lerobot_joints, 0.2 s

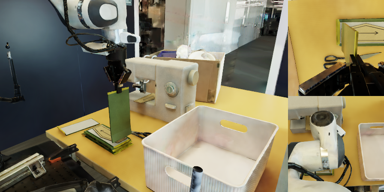R joints -41 3 50 -131 -5 134 8, 515 76 244, 1 -2 -100, -8 100 -2, 4. Camera 73 -566 493, 63 70 -33, 75 -66 0
{"j1.pos": -41.3, "j2.pos": 3.4, "j3.pos": 50.2, "j4.pos": -131.3, "j5.pos": -5.2, "j6.pos": 133.9, "j7.pos": 7.9, "grip.pos": 4}

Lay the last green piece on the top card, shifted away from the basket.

{"j1.pos": -42.4, "j2.pos": 1.3, "j3.pos": 49.9, "j4.pos": -132.5, "j5.pos": -2.0, "j6.pos": 133.2, "j7.pos": 3.4, "grip.pos": 0}
